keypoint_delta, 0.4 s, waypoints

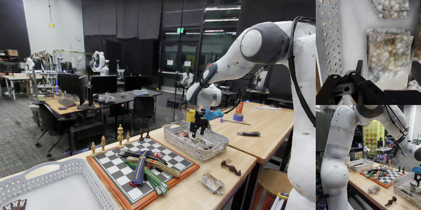R 272 399 867, 0 100 1, -80 0 -60, 72. Camera 443, 1 24 97, 100 -6 0

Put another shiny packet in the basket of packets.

R490424438512501500494500485
